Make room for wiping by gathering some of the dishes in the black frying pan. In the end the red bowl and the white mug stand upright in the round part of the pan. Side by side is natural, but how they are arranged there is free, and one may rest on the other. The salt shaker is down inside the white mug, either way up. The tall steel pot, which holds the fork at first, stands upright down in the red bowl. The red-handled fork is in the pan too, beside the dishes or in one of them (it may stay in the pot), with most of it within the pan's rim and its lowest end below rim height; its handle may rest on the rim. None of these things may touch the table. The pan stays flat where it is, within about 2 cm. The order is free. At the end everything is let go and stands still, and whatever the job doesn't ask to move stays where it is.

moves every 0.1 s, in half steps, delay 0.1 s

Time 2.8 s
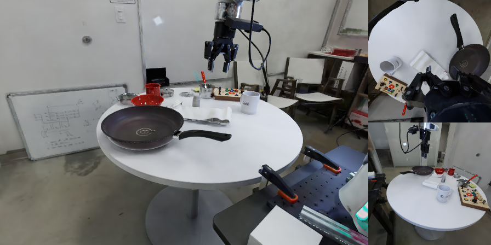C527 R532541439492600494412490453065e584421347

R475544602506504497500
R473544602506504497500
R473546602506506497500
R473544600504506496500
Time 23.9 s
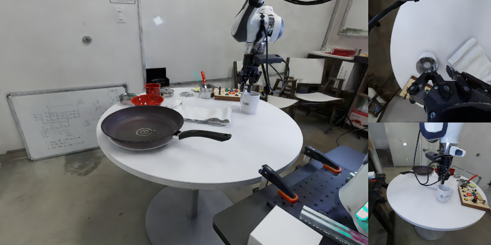C527 R574572475497600498409496458038e585442377

R506536519505504492500
R504534523505504492500
R503534525507504493500
R503534526507504495500
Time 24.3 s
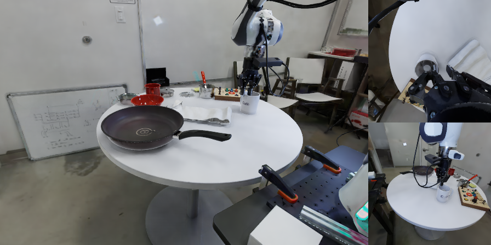C527 R575575474497600497409496459038e584443378

R501528526507504495500
R501524526507504495500
R499518528507504495500
R499516528507504495500
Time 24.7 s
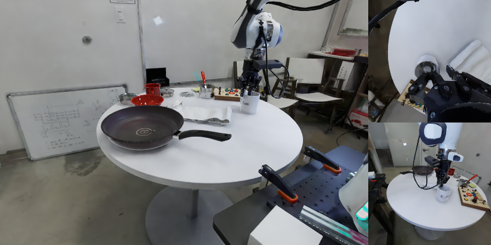C527 R575577474498600497409497459038e584444379

R499516528507504495500
R499516528507504495500
R500514522505502494500
R498512516
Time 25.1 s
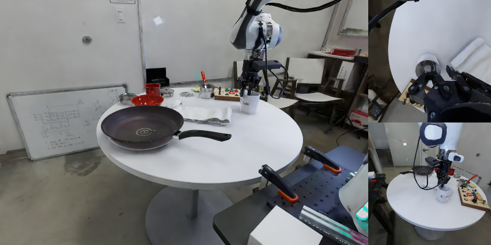C527 R575578476498600499409498460038e584445380

R499506510
R502502504
R502498500
R504496498
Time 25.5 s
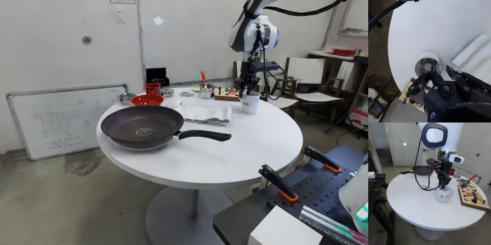C527 R575580478500600500408500460038e583447381

R504496498
R502496496
R502498496
R500498496
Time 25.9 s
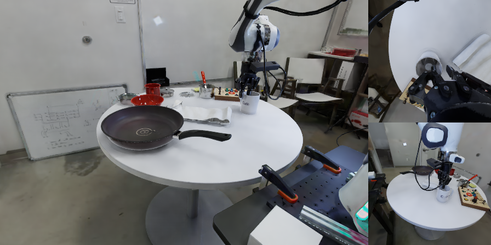C527 R575580478500600500408500460038e583447381

R500498496
R500498496
R500498496
R500498496
R500498496
R500498496
R500498496
R500498496
R500498496
R500498496500500500461
R500498496500500500461
R500498496500500500463
R498498496500500502474
